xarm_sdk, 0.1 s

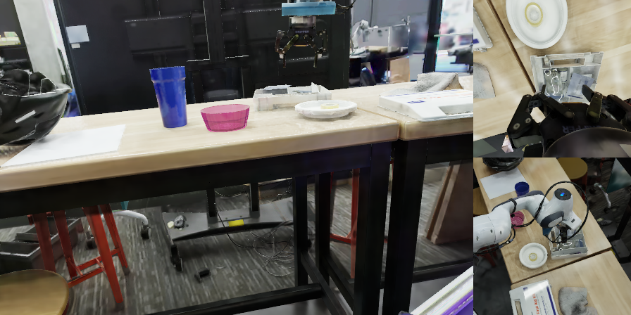R 664 -102 114, 9 2 -100, 65 76 7, 88. Camera -78 578 173, 82 -48 -32, -53 -85 -8
arm.set_servo_cartesian([664.5, -101.9, 113.7, 175.9, 3.4, 139.4])
arm.set_gripper_position(846)

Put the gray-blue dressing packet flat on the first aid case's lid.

arm.set_servo_cartesian([707.2, -85.7, 91.8, 176.2, 0.3, 132.3])
arm.set_gripper_position(850)
